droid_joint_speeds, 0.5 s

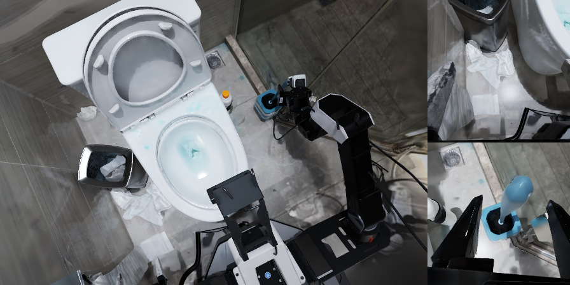R joints 0 110 -42 -64 -18 15, 468 -378 421, 76 -31 -57, -38 -93 0, 58. L joints 1 2 -1 1 1 1, 137 321 569, 82 -1 -57, -2 -100 -1, 101. Camera 245 38 1352, 16 -8 -98, -43 -90 0

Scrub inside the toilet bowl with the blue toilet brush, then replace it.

[-0.04, 0.09, -0.13, 0.04, 0.03, -0.01, 0.44, 0.00, 0.00, 0.00, 0.00, 0.00, 0.00, 0.00]
